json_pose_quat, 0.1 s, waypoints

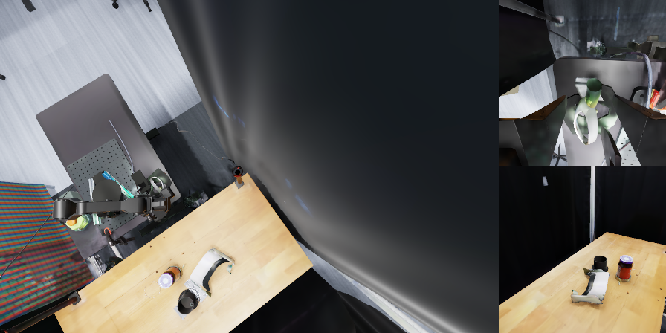R 87 244 59, -15 13 -98, 4 -99 -14, 57. Camera 369 606 1264, -15 9 -98, 53 85 0
{"arm": {"position": [0.087, 0.244, 0.059], "rotation": [0.069, -0.994, -0.027, 0.075], "gripper": 0.057}}

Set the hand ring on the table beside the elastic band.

{"arm": {"position": [0.086, 0.243, 0.058], "rotation": [0.069, -0.995, -0.026, 0.075]}}
